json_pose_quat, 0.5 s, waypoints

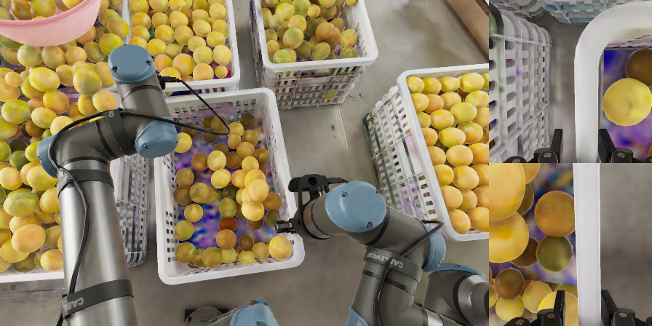R 299 61 250, -2 14 -99, 9 -99 -14, 34. L 551 428 253, -2 15 -99, 10 -98 -15, 35. Camera 256 190 958, 29 -1 -96, -2 -100 1
{"right": {"position": [0.299, 0.061, 0.250], "rotation": [0.072, -0.996, -0.045, 0.009], "gripper": 0.034}, "left": {"position": [0.551, 0.428, 0.253], "rotation": [0.075, -0.996, -0.050, 0.009], "gripper": 0.035}}

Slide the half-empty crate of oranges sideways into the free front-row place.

{"right": {"position": [0.299, 0.066, 0.256]}, "left": {"position": [0.553, 0.427, 0.254], "rotation": [0.075, -0.996, -0.051, 0.009], "gripper": 0.034}}
